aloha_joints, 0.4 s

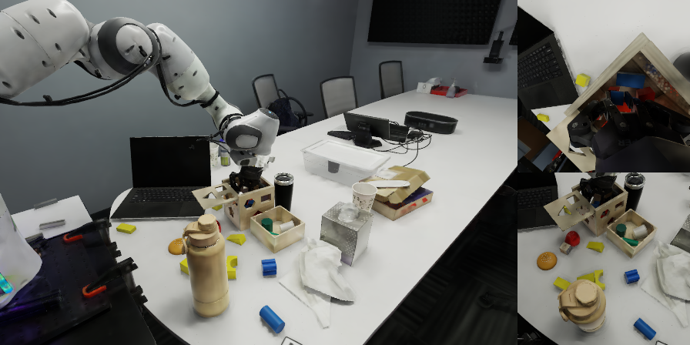R joints 11 64 -11 -78 31 129 128, 660 85 69, -17 24 -96, 54 -79 -29, 38. Camera 124 -655 630, 57 69 -44, 76 -64 -1
[0.199, 1.114, -0.194, -1.361, 0.545, 2.243, 2.226, 0.43]

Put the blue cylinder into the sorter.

[0.197, 1.121, -0.193, -1.355, 0.543, 2.242, 2.225, 0.43]
